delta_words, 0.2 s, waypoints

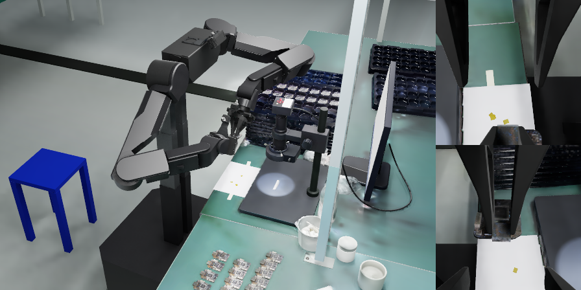R 45 1074 1589, 39 46 79, 90 0 -44, 50. L 64 1070 1636, -31 75 -58, -90 -2 44, 13. Base. Camera 1295, 0 56 83, 100 0 0

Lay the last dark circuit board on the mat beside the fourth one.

R down 1 near 1 tipaway 0 open 1 L right 1 up 2 near 1 tipright 1 close 13 B500500500
